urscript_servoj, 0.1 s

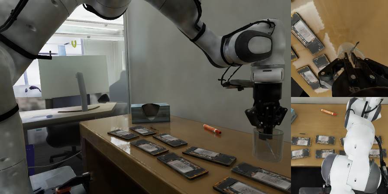R joints -10 41 -11 -84 7 124 90, 681 -228 72, 0 0 -100, 92 -40 0, 19. Camera 41 -493 272, 57 81 -11, 82 -58 -4
servoj([-0.1698, 0.7110, -0.1938, -1.4745, 0.1270, 2.1636, 1.5658])
rq_move(202)

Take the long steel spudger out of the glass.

servoj([-0.1707, 0.7170, -0.1917, -1.4759, 0.1280, 2.1710, 1.5645])
rq_move(200)
